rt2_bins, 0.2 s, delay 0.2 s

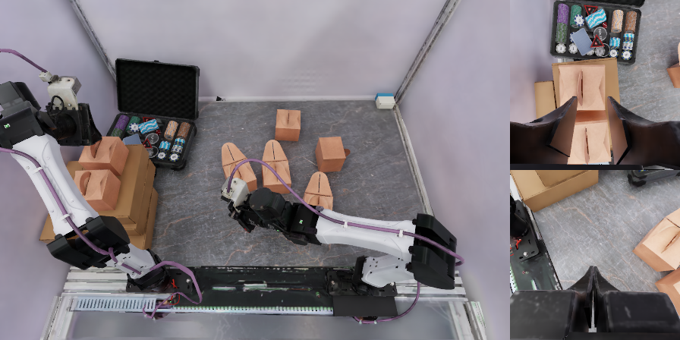R 155 80 189, 37 81 -47, 91 -42 -1, 0. L 316 451 344, 72 -3 -70, -4 -100 0, 40. Camera -139 -8 952, 50 3 -87, 2 -100 -2

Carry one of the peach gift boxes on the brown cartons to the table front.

0 128 128 128 128 128 128 255 128 132 128 128 128 130 133
